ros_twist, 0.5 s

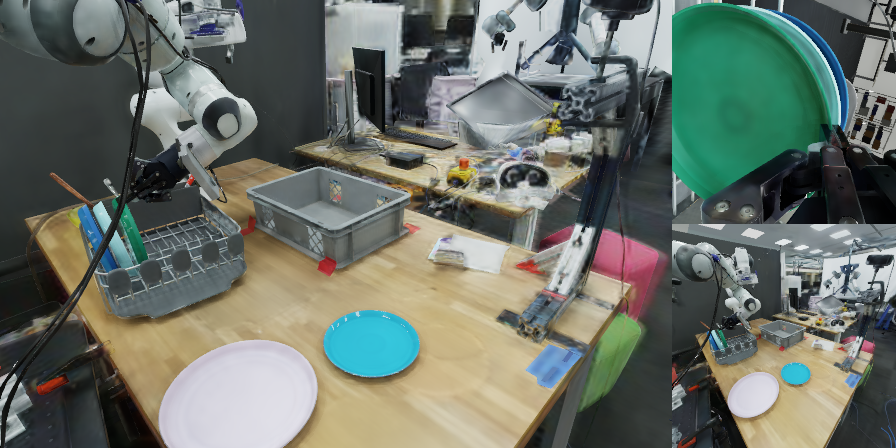R 327 420 222, -90 7 -42, -43 -17 89, 3. Camera 238 -531 540, 50 75 -43, 81 -58 -5

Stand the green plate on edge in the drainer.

twist: {linear: {x: 0.000, y: 0.001, z: -0.001}, angular: {x: -0.01, y: 0.00, z: 0.01}}
gripper: {position: 0.026}
